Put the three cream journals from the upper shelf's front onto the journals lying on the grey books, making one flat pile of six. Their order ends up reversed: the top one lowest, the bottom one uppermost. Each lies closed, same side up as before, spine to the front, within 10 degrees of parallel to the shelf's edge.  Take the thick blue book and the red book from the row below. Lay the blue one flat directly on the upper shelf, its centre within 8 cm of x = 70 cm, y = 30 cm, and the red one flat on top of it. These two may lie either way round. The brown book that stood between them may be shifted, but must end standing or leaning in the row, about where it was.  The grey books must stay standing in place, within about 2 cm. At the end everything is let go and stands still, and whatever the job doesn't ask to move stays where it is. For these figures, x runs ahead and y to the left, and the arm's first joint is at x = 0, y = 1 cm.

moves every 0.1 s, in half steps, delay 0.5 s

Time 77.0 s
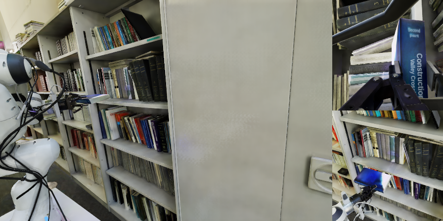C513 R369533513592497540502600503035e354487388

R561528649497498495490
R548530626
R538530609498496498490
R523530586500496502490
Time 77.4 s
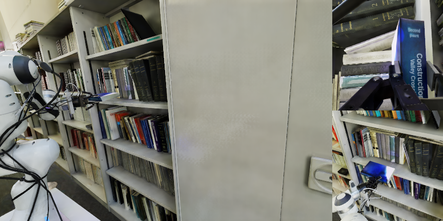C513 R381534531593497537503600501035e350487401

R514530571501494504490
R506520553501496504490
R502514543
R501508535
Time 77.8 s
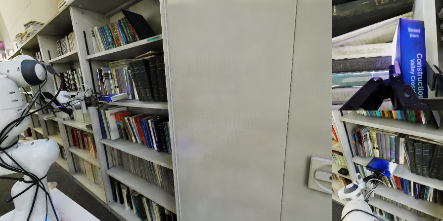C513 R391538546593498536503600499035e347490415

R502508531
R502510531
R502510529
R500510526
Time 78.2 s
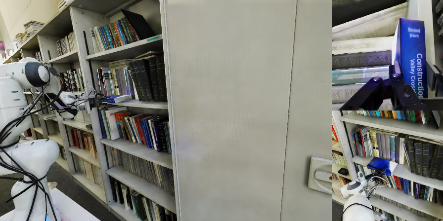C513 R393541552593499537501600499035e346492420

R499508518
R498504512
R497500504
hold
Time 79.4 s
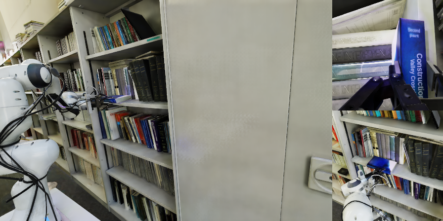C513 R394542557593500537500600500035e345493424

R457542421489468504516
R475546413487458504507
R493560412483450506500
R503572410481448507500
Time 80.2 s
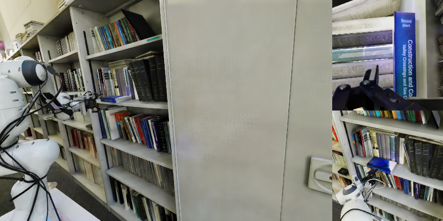C513 R382543552586501552500600499088e347490413

R551668481463478505500
R557670500463482503500
R563662528465484501500
R567654550467486501500
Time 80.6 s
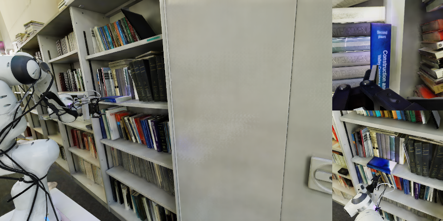C513 R384554544572509569497599489088e354487400

R576628574474490500500
R580610589478492501500
R582590599484494502500
R584576603488496502500
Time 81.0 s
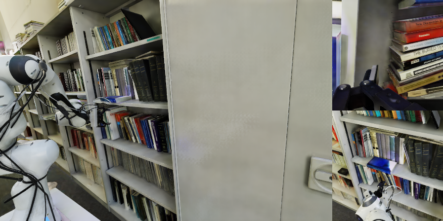C513 R392573541564522574497596474088e356488403

R587566606490498502500
R587562606490498502500
R563558578489498504500
R537552548491496505500
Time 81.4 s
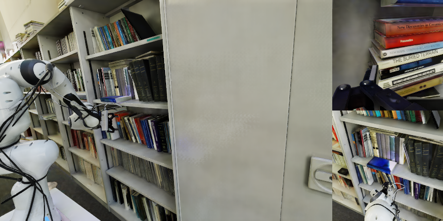C513 R404587550561528574500593464088e354491419

R515548520491496505500
R503540505493496505500
R501536496493498507500
R501534492493498507500
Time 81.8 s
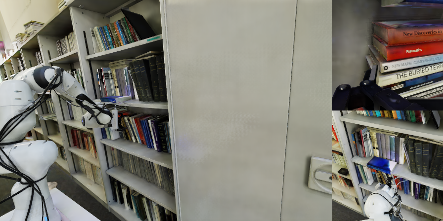C513 R416590564562529573501593462088e354498434

R503528492493498505500
R503520494
R500512498
R498504502
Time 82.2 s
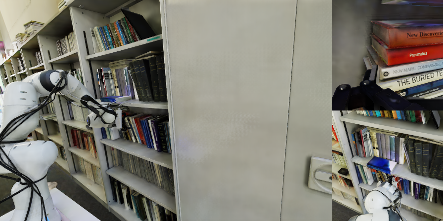C513 R419593569562529573502592461088e354502440

R496500501
R498498502
hold
hold
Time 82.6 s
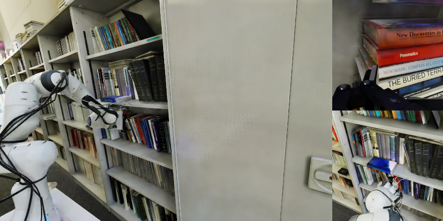C513 R419596568560533573500591459088e355503441

hold
R519500523
R535502548500502500500
R544504559
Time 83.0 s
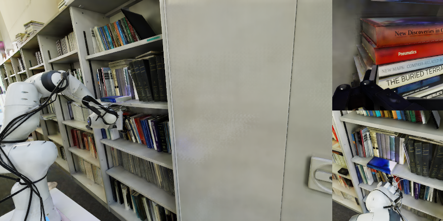C513 R419597569560533573500591458088e355503442

R550510570496502499500
R553516577492502499500
R546518570488502498500
R541516561484500498500
R528516541484500496500
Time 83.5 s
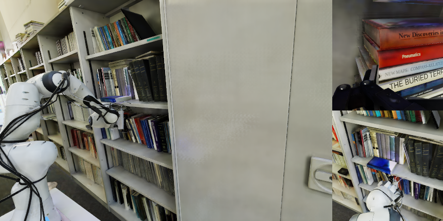C513 R421596571560533573500591459088e356504443

R519514523482498495500
R510514512486498496500
R506514503488500498500
R504520499490500499500
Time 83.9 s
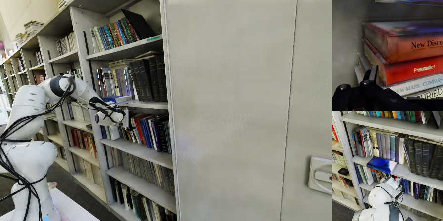C513 R428597580560536571498590456088e358511450

R507526495490502499500
R507536491490502501500
R508546487488502500500
R509562481486502502500
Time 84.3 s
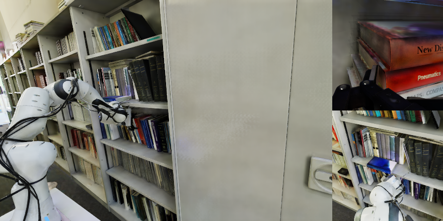C513 R431599583560539570499587451088e360515454

R512578475483502504500
R513590470481502503500
R513602466481504505500
R506604460479502505500
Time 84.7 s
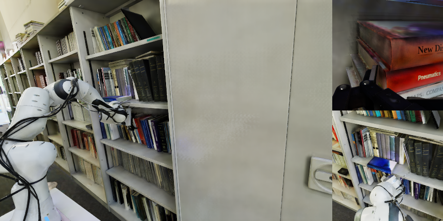C513 R431599583560540569499587450088e360515454

R501608456477502507500
R496608449479502507500
R491606440479502507500
R484606431483502504500
R479604422486500502500
R469602408492500497500
R461598395499500494500
R463598397
R468600404490502502500
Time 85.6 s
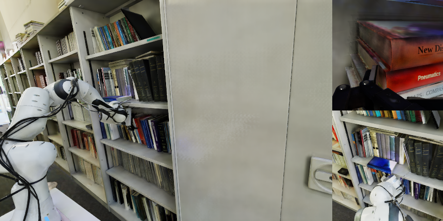C513 R431599583560540569499587450088e360515454

R467596398491498495500
R466592390495494481500
R469592396494496485500
R468588392497494481500
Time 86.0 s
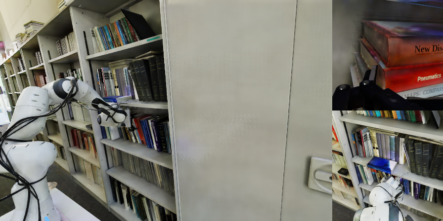C513 R430599581561532573506589455088e359513453

R466582390500492476500
R473582399497496481500
R472582401499496480500
R476580405499496480500
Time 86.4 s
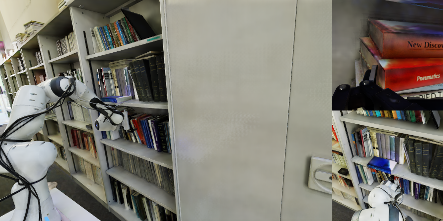C513 R427599577560523576516590460088e357510450

R481576412499496482500
R484574417499496482500
R487570425499498482500
R490566432501498480500
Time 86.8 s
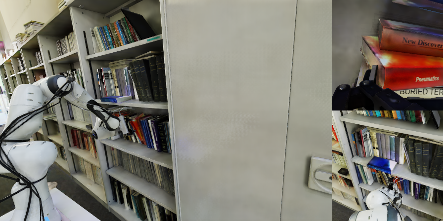C513 R424599572559509580530590468088e355508448

R497562441500500484500e467530529
R498558447501498482500e462536535
R497552449503498480500
R499550453503500482500
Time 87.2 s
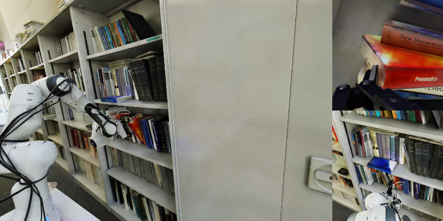C513 R421601566556497583541588476088e353508448

R502548460498502488500
R507544465495502493500
R509542469492504497500
R511542469490504499500
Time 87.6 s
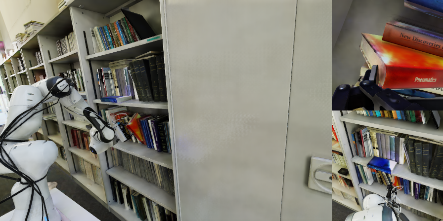C513 R419602562554487583549585482088e351510450

R511542469490506499500
R511542469490506499500e482514511
R511542469490506499500
R511542469490506499500
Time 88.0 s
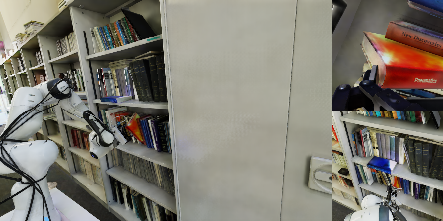C513 R418603560551481584554583486088e349513453

R511542469490506499500
R511542469492506499500
R511542469492506499500
R511542469492506499500
R511526477490506501500
R512508488490506502500
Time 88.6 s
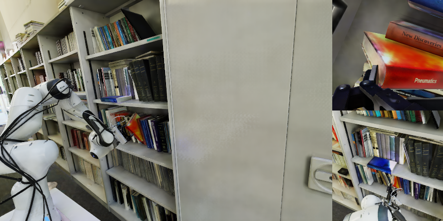C513 R418603560551481584554583486088e348513453

R506496487490506499500
R502484484488508496500
R495484481483510479500e468486483
R489486476477512462500e457492488
R487488480475514450500
R487492480476514442500
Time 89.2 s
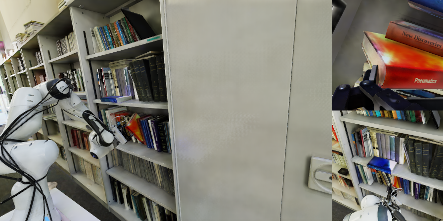C513 R418603560551481584554583486088e347513453

R494496485479516438500
R498494488484516433500
R503496492486516431500e440562538
R504498501488516429500e435576543
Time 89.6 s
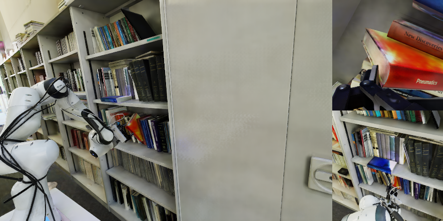C513 R417602560551483585560577479088e345513453

R507500509491518428500
R506502515493518426500
R511506518491518428500
R515508518491520428500
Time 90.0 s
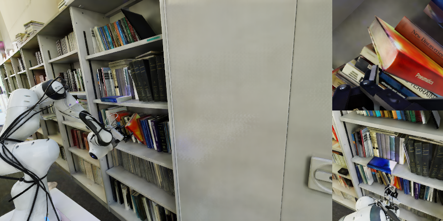C513 R416603560549480585577556469088e341516455

R518504517490522430500
R516500517493524428500
R512496514496524429500
R510494512499524427500
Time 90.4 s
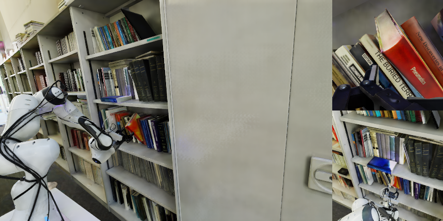C513 R416606561547471584587528461088e334526461

R507488507502518444500
R504484503504512462500
R502474498506510475500
R503466496507508483500
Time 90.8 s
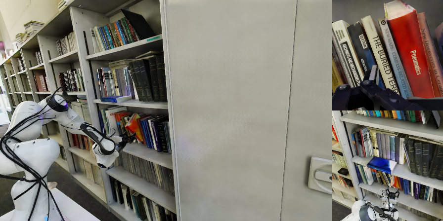C513 R419611564544464582588498452088e332539466

R503460494508508485500
R503460492508508487500
R501470492505506491500
R497482493503504494500
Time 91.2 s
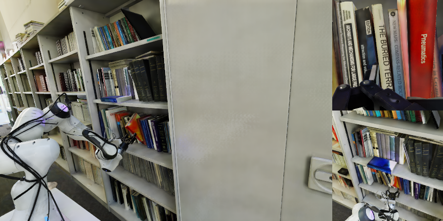C513 R420615566540458581583478449088e331549470

R495492495
R497498495
R499500496
R501500496
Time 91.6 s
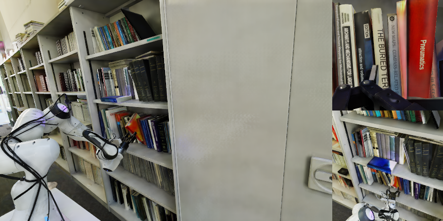C513 R421612566539454580581476446088e331550470

R501502494
R501502496
hold
hold
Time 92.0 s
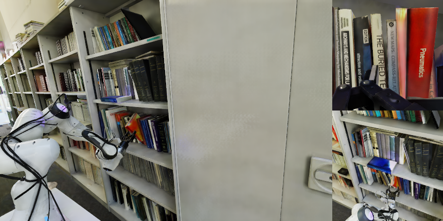C513 R420610566539452578579475445088e330550470

hold
hold
R502496502500500500460
R508494503502500500460
R510494503502500500460
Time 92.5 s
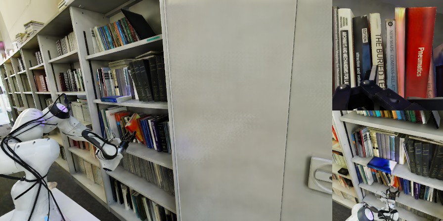C513 R420610565540452578579474445088e330550470

R509494505500500500460
R509496505500500502460
R507498505500500502460
R500506502486504512460
R492512497472506522465
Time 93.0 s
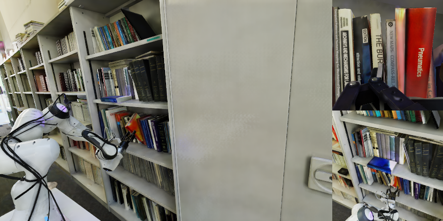C513 R420610565539452578579474445069e330550470

R485510492459510530466
R478508485450514537466
R470506473448514539466
R461504464448514537490
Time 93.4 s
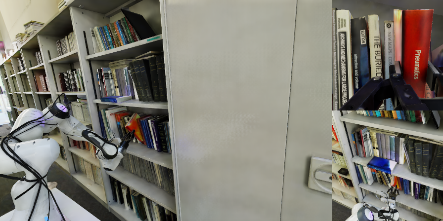C513 R421609565539452578579474444034e329549469

R454502453453512533490
R450502444455512532490
R442496431466508525490
R435486422475504517490
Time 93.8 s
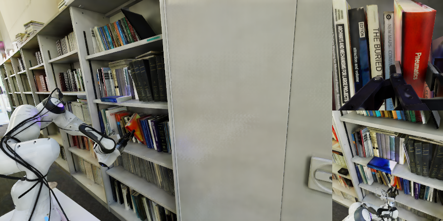C513 R421610565547468582579474444033e327540465

R428474414484502510490
R426462414489500506490
R427442422493500505490
R428424429
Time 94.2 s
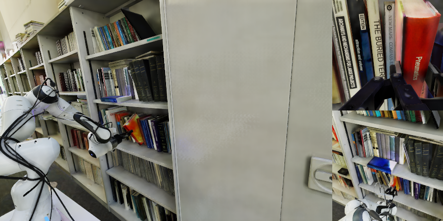C513 R417609561556492582579475444033e327522456

R432408439
R439396448504500501490e603398366
R454394457506502501490e620410370
R465398460506504501490
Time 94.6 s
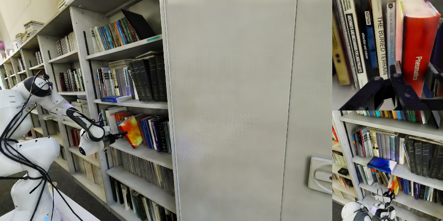C513 R408607551558502582579474445033e328510445

R480422471506504501490
R492440483506504501490
R501452492506504499490
R506456503507502497490
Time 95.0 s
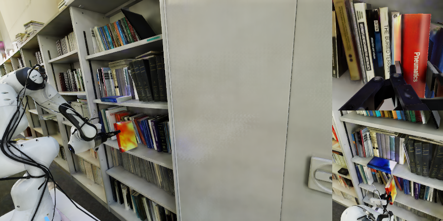C513 R398600543556504582580473447033e333499432

R505458509507502495490
R504456513507502495490
R502462512507500497490
R502472510
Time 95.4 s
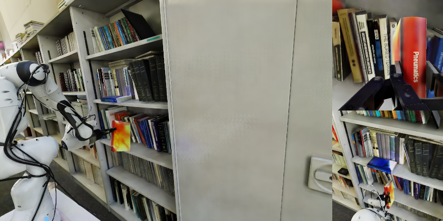C513 R394594538557505582580475446034e344492421

R503484509
R501492506
R499498506
R497502506
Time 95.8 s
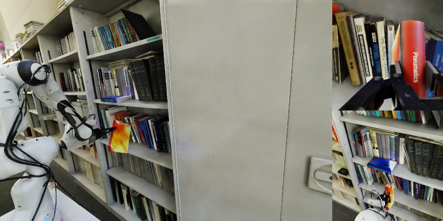C513 R394591537558503582579474445033e347491419

R497502506
R497502506
R497502506
R499504504
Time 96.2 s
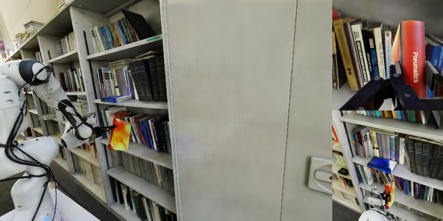C513 R395588538558502581579476444033e350490417

R500504502
R500506502
R500506502
R500504502
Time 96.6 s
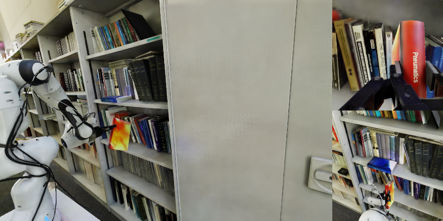C513 R395588538558502582579475444033e350490417

hold
hold
hold
hold
hold
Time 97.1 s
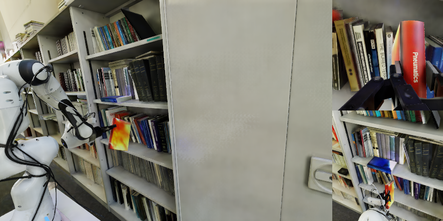C513 R395588538558502582579475445033e349490417

hold
hold
hold
hold
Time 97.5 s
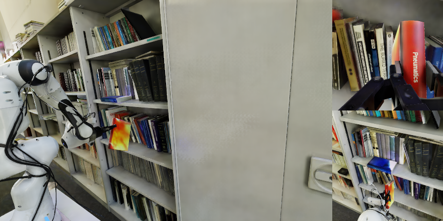C513 R395588538557502582579474445033e349490417

R500500500502502502490e500500500
R494496501509504509490e500500498
R486490500517508523490e503498494
R478480499529512535490e505496491
R468470497541516549490e511494483
R458458494552518558490e516492476
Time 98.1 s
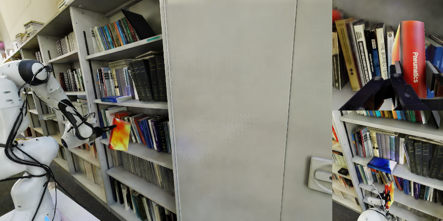C513 R394588539557502582580475445033e349491417

R453448487561520568490e521490467
R451436478568522575490e529488458
R450430468573524580490e532486448
R449424460577526582490e531484442
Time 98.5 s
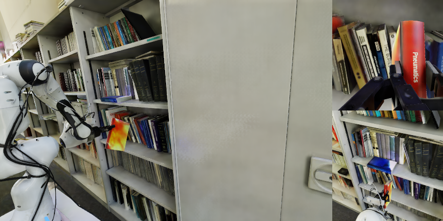C513 R391588539559502581581490442033e348491418

R453420452577526580490e528484437
R456418445577526578490e524486435
R459420439578526574490e520486432
R463422434575526568490e516488432
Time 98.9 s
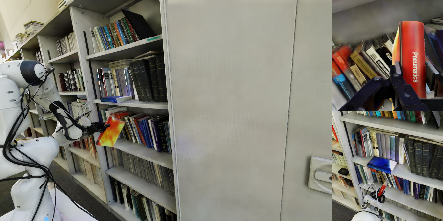C513 R382583540565501576572533439033e347490416

R468428432570526561490e512490435
R471436435561524552490e509492439
R479444440552520542490e506494444
R488452448542518533490e505496452
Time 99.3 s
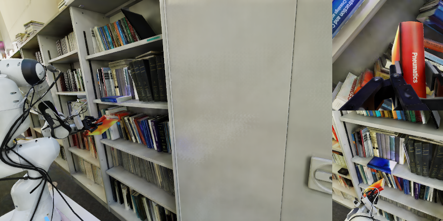C513 R372575536573502569542578453033e349489410

R498462457531514521490e506496462
R507470469521510511490e506498471
R511474477512508504490
R513478480508506501490
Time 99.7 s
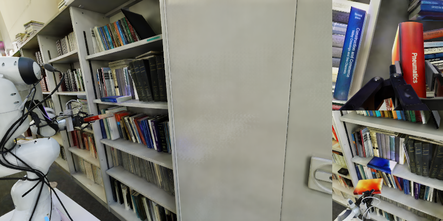C513 R364567529579505562510597480033e349487404

R513480480506506499490
R511478481504506499490
R511478481504506499490
R509482483
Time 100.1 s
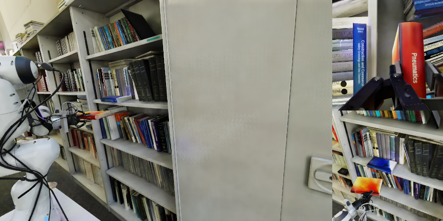C513 R361565525580507559497600493033e349487400

R506486487
R505494491
R503500492
R503504494
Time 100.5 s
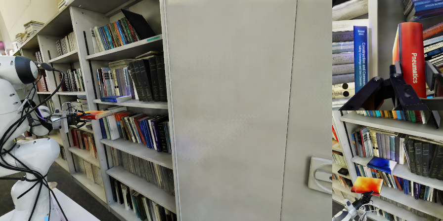C513 R362564525581506558496600495033e349487400

R501504496
hold
hold
hold
